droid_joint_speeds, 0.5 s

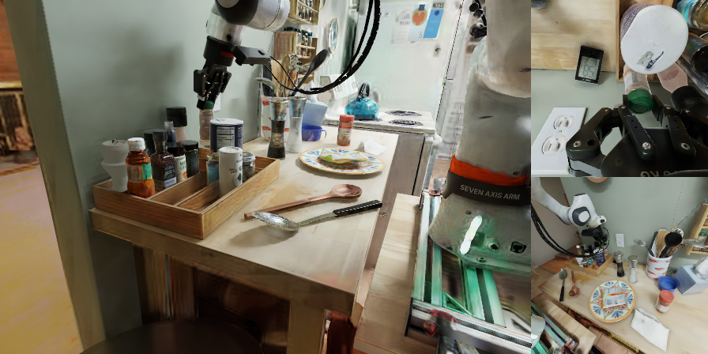R joints 6 8 -7 -124 6 153 -11, 641 -11 185, 33 2 -94, -7 100 0, 40. Camera 109 649 293, 43 -83 -35, -88 -47 3

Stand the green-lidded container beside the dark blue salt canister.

[-0.01, 0.11, 0.02, -0.03, 0.05, 0.14, -0.04, 1.00]
